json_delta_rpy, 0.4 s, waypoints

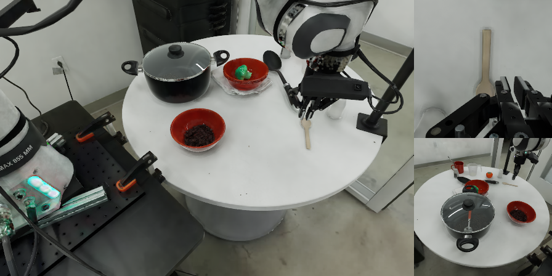R 616 -285 82, -1 2 -100, -57 82 2, 13. Camera 69 -459 573, 45 48 -75, 70 -71 -4

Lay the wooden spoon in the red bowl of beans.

{"arm": {"position": {"x": 18.9, "y": -16.3, "z": -57.4}, "rotation": {"roll": -1.1, "pitch": -0.4, "yaw": -1.1}, "grip": 0.34}}
